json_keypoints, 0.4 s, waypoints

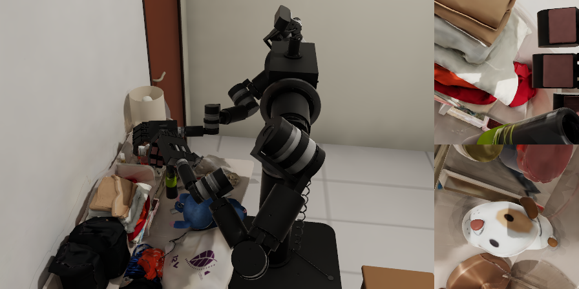R 607 -26 223, 42 66 -62, 85 -52 2, 81, tips -29 89 164, -7 173 196, -12 197 173, -8 218 145. L 453 235 367, -15 -78 -61, -95 27 -11, 25, tips -21 -99 156, -29 -138 154, -41 -139 116, -40 -158 90. Camera 78 1552 1392, 11 -82 -56, -99 -14 0
{"right": {"points": [555.9, -105.3, 297.1, 563.7, 0.6, 221.9, 649.5, -51.8, 224.4], "thumb": [-29.4, 89.3, 163.6], "index": [-6.7, 172.8, 196.5], "middle": [-11.8, 197.3, 172.8], "ring": [-7.9, 217.9, 144.7]}, "left": {"points": [470.8, 328.4, 439.8, 431.3, 241.1, 364.2, 474.1, 228.8, 369.3], "thumb": [-21.0, -99.1, 155.9], "index": [-28.9, -138.1, 154.4], "middle": [-41.4, -139.3, 115.8], "ring": [-40.1, -158.0, 90.3]}}

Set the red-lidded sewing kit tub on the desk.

{"right": {"points": [564.2, -92.7, 267.6, 575.6, 4.3, 181.6, 660.8, -48.2, 192.7], "thumb": [-29.8, 89.4, 163.0], "index": [-7.0, 172.5, 196.3], "middle": [-11.0, 198.1, 173.3], "ring": [-7.3, 218.3, 145.0]}, "left": {"points": [471.5, 328.4, 440.6, 432.9, 240.9, 364.9, 474.2, 229.1, 369.9], "thumb": [-20.7, -99.2, 155.9], "index": [-28.8, -138.6, 154.8], "middle": [-41.6, -138.7, 115.4], "ring": [-40.2, -157.7, 90.1]}}
